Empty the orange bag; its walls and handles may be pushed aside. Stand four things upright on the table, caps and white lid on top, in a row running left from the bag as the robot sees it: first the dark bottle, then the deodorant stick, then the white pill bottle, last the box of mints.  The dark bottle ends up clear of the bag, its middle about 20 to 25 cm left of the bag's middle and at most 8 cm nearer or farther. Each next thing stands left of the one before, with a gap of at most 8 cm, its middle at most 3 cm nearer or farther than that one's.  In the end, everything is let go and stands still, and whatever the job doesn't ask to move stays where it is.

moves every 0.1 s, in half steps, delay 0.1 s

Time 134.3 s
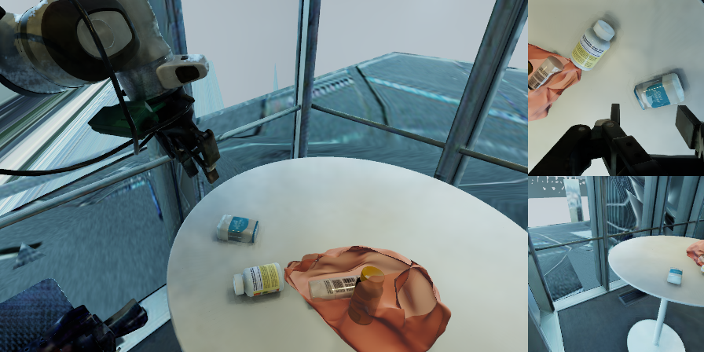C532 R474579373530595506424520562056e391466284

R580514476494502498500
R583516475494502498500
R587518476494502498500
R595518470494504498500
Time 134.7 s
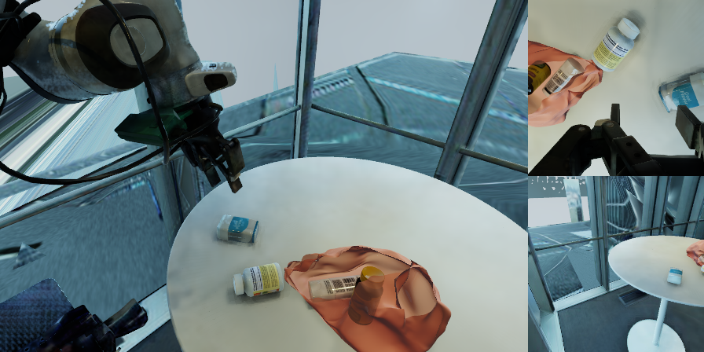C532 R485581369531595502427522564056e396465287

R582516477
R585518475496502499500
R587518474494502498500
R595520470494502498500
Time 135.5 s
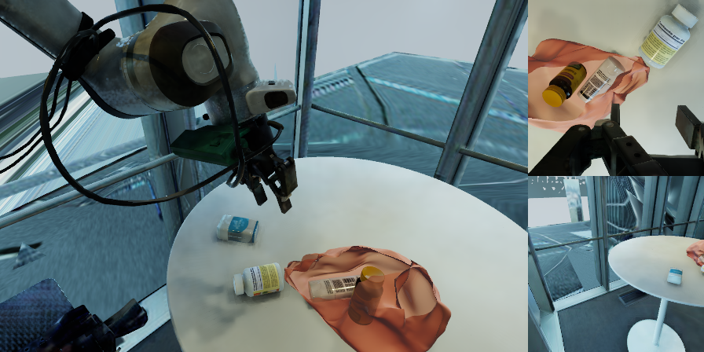C532 R507585360531595497431525568056e410466293

R581520472494502500500
R584524471494502500500
R584528471492502500500
R591530467492504500500
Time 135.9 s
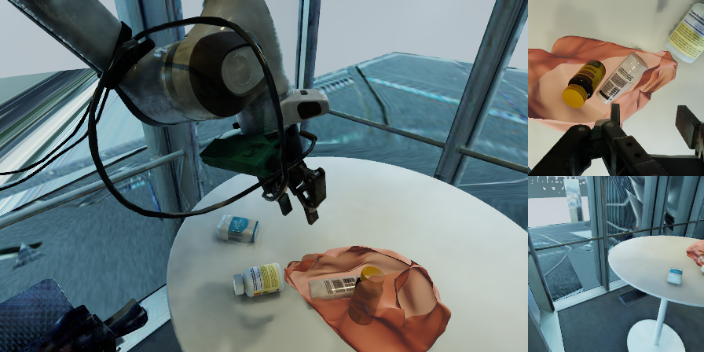C532 R518588356531595494434526570056e418468296

R577526473492502500500
R578532471494504500500
R573534474494502500500
R570534475494502500500
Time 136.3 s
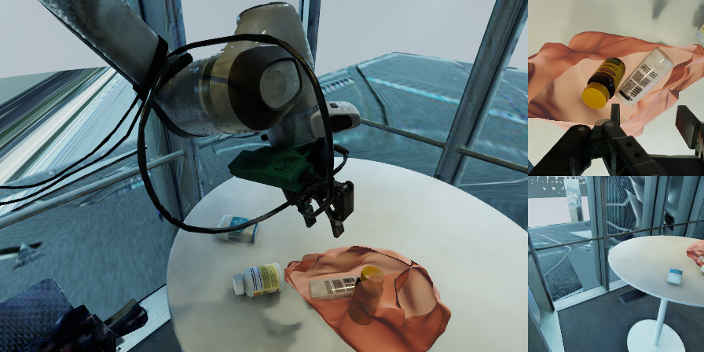C532 R528592352530595491436527572056e426471298

R556528479494500498500
R549526483494500498500
R542524485
R539520487
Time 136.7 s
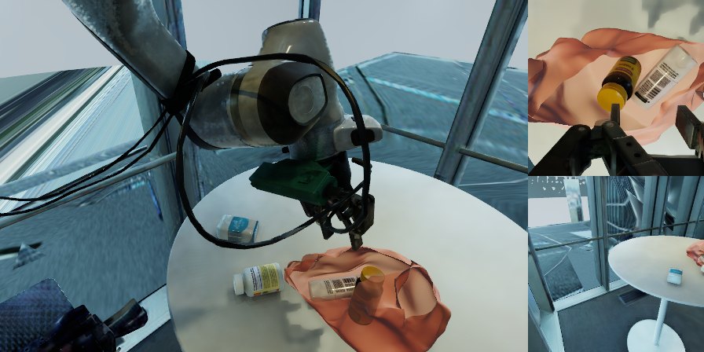C532 R535596349530595489437529572056e432473300

R535518488496500499500
R533516489
R526514491
R524514490
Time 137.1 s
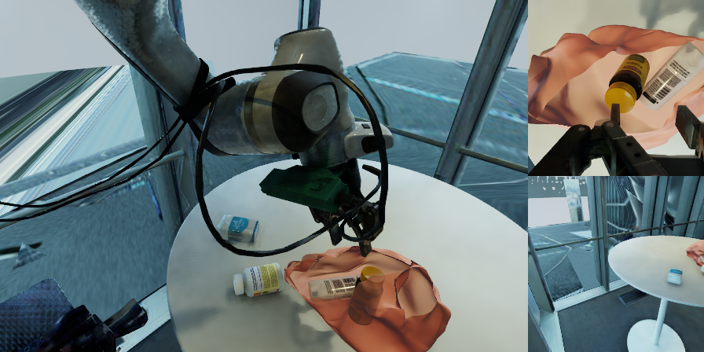C532 R538598348530595488438529572056e435475301

R524512490496500499500
R524512489
R522512490
R517510491
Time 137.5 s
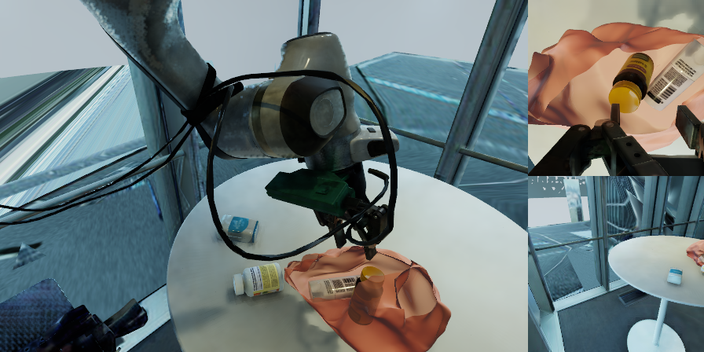C532 R540599348530595487438529573056e436476301

R513508491
R511504493
R511502493
R508502494
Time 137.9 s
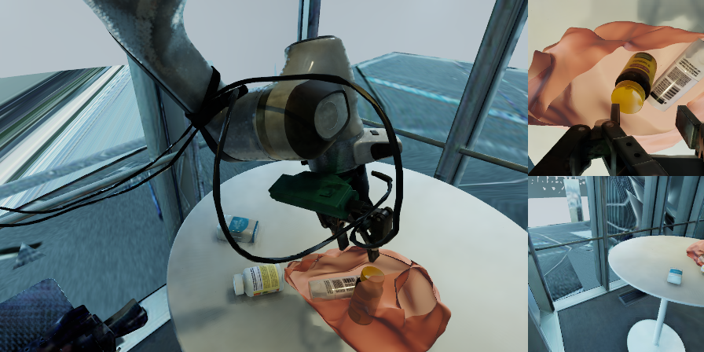C532 R541600347530594487438530572056e437476301

R506502495
hold
hold
hold
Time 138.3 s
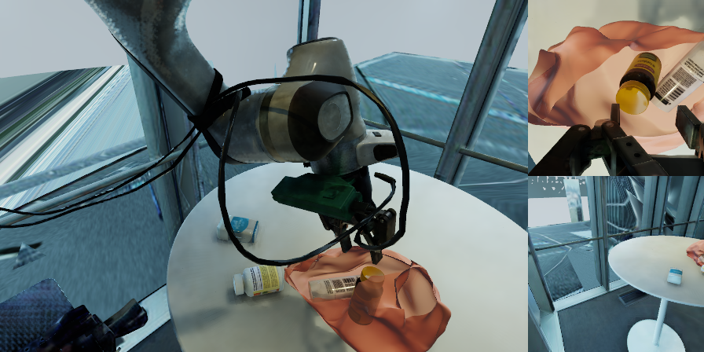C532 R542600347530594486438531572056e438477301

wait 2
R502506499507504496500
R507512496513506491500
R511518493518508489500
R508526488521510487500
R504526487520510489500
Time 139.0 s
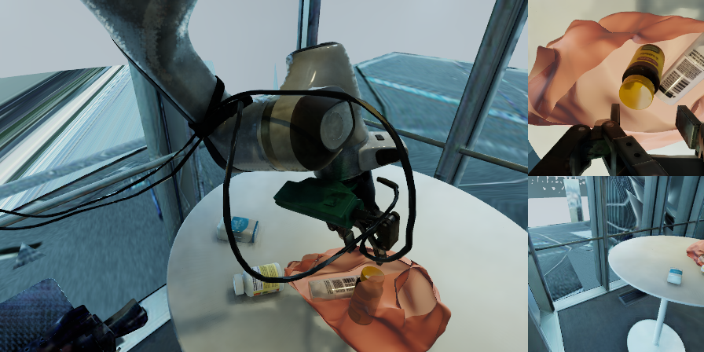C532 R545601346535593491441529576056e439477301

R502524488520510489500
R500524492521508492500
R500524494521508494500
R502526494520504498500
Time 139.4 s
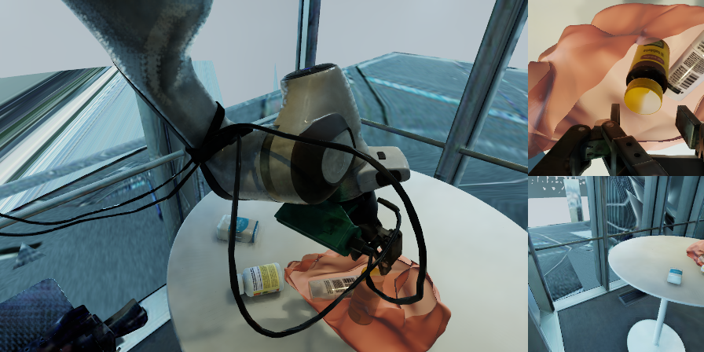C532 R547605345539592499446524580056e441478300

R503528497518500501500
R502528499517498505500
R501526502517496507500
R501522504514494508500
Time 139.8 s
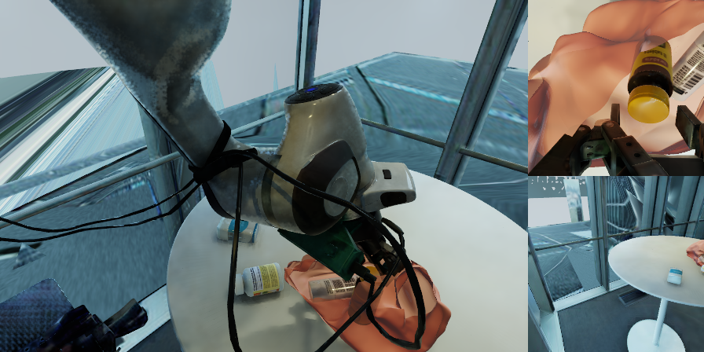C532 R548609344539592505446518582056e445480298

R500518506512494508500
R502514509511494505500
R503510509509496505500
R503508509508496502500
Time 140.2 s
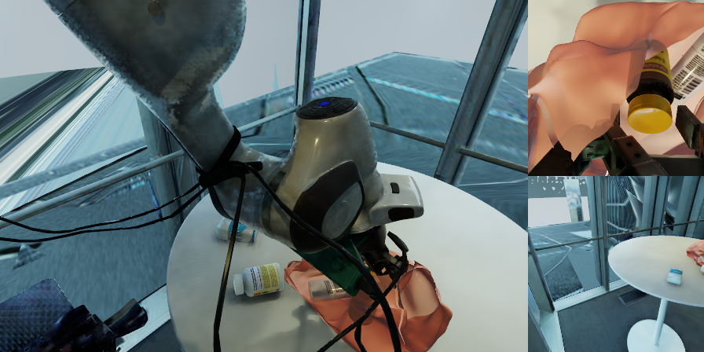C532 R549612344536593510444513582056e447482296

R502506507506496502500
R502504507506498502500
R500502506
R500500506504498501460
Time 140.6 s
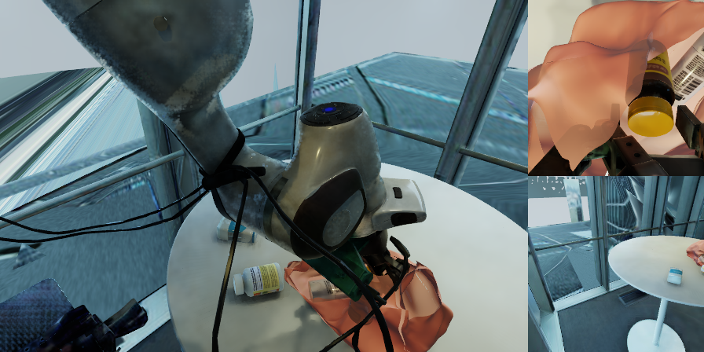C532 R549613344535593511444511582056e448482295

R500498506504498501460
R498498506504498501460
R499498504502498501460
R499500502502498501460
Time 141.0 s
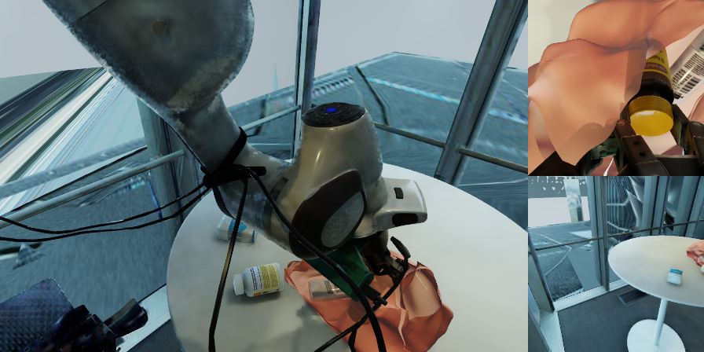C532 R549613345535593513443510582040e449482295

R499500502500500500460
R499500502500500500460
R498500499
R498498499
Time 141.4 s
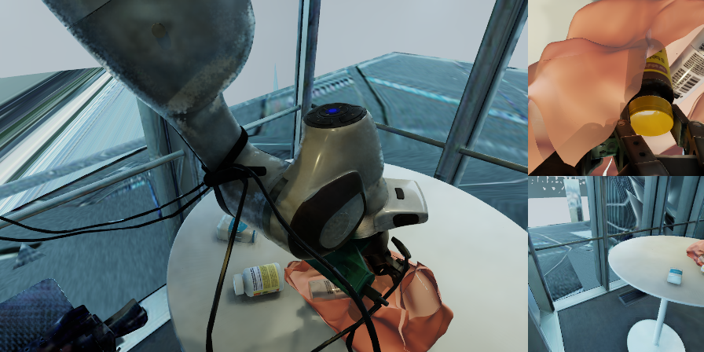C532 R549613345534593513443510581040e448482295

R498498499
R498498499
R489490501
R479482502
R466466502
R454452499
R450432493501500496490
R447418488504500495490
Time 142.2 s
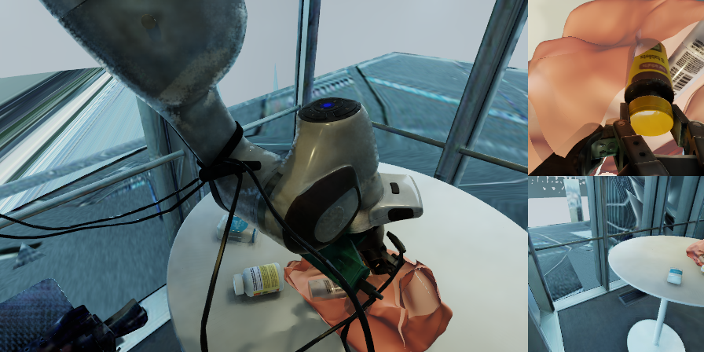C532 R546609347535593514443509581040e445480294

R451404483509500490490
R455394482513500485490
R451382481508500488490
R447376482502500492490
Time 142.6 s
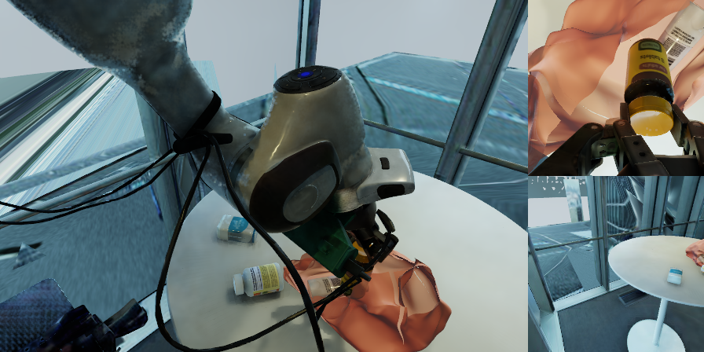C532 R543596348539589521443506582040e435474292

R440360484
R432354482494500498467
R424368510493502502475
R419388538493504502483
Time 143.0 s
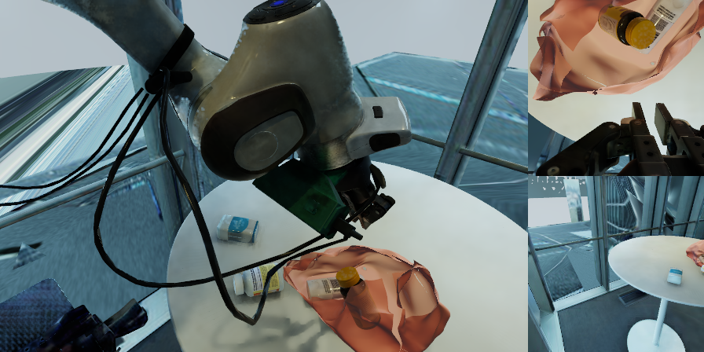C532 R538576349542588523443506582012e421468292

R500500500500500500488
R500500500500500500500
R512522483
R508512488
